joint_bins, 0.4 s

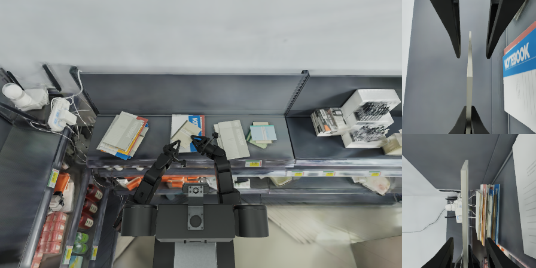R joints -14 -4 10 -106 -88 -30 44, 462 14 126, 58 81 0, 0 0 -100, 33. L joints 8 -20 -21 119 -66 -27 1, 439 90 130, 85 -52 1, 1 0 -100, 3. Camera -149 4 1238, 50 -3 -87, -1 -100 3

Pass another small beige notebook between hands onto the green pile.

128 128 128 128 128 126 128 0 128 128 128 127 128 128 128 0
